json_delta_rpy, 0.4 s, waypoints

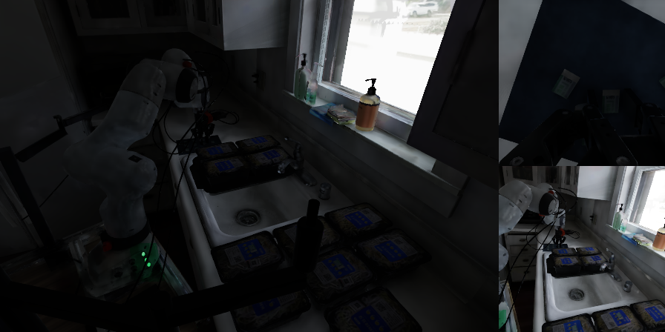R 540 483 14, -1 -1 -100, -100 -7 1, 32. Camera -92 -675 673, 54 66 -53, 78 -63 0

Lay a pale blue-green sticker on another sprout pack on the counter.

{"arm": {"position": {"x": -1.0, "y": -0.8, "z": -4.5}, "rotation": {"roll": 0.4, "pitch": 0.0, "yaw": -0.2}, "grip": 0.00}}
